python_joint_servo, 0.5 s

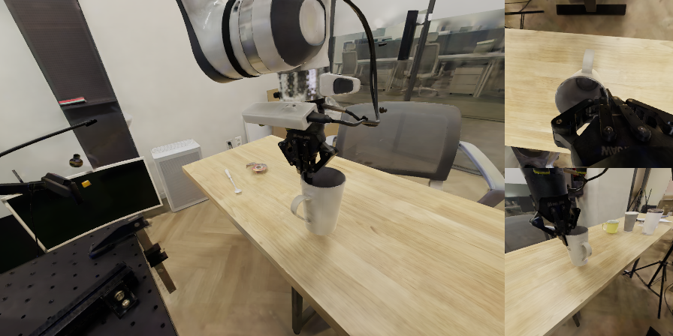R joints 14 19 -7 -138 -6 156 13, 493 51 142, 0 -7 -100, 0 100 -7, 6. Camera 179 -175 385, 53 70 -47, 76 -64 -10
arm.servo_j([0.240, 0.334, -0.118, -2.401, -0.107, 2.729, 0.228])
arm.gripper.move(0.006)

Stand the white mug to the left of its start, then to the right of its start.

arm.servo_j([0.236, 0.325, -0.123, -2.401, -0.118, 2.722, 0.223])
arm.gripper.move(0.000)
